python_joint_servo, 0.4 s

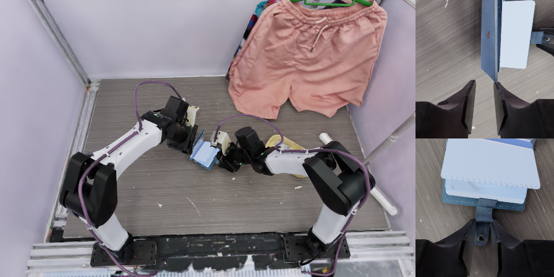R joints 35 104 47 12 -22 -21, 304 -22 23, 31 70 -65, 91 -41 0, 22. L joints -28 100 74 -40 7 -6, 324 102 98, 29 -31 -90, -43 -89 17, 24. Camera -94 29 904, 49 0 -87, -3 -100 -1
right.servo_j([0.616, 1.813, 0.820, 0.215, -0.392, -0.360])
right.gripper.move(0.022)
left.servo_j([-0.492, 1.748, 1.291, -0.690, 0.128, -0.098])
left.gripper.move(0.024)

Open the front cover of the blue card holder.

right.servo_j([0.618, 1.820, 0.817, 0.214, -0.391, -0.369])
right.gripper.move(0.000)
left.servo_j([-0.506, 1.834, 1.394, -0.649, 0.134, -0.104])
left.gripper.move(0.025)
